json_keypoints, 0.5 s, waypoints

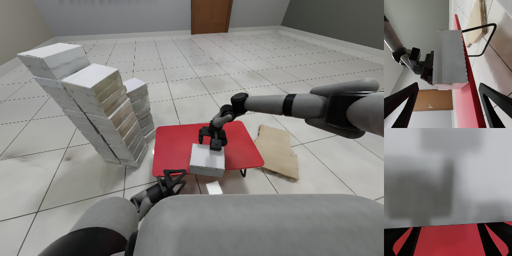R 443 -27 33, -19 16 -97, 11 98 14, 77. L 291 90 41, 52 -85 -4, -1 4 -100, 90. Base. Camera 63 60 546, 70 -1 -71, -1 -100 0
{"right": {"points": [466.1, -45.7, 149.3, 437.7, -74.4, 26.2, 448.3, 21.3, 39.9]}, "left": {"points": [228.7, 192.3, 45.6, 290.9, 92.3, -13.8, 291.7, 87.8, 95.7]}, "base": [0.0, 0.0, 0.000]}

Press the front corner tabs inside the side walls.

{"right": {"points": [455.7, -41.7, 146.5, 428.0, -72.3, 23.5, 435.8, 25.2, 37.1]}, "left": {"points": [227.1, 186.9, 37.1, 291.2, 85.5, -17.9, 291.1, 85.4, 92.1]}}
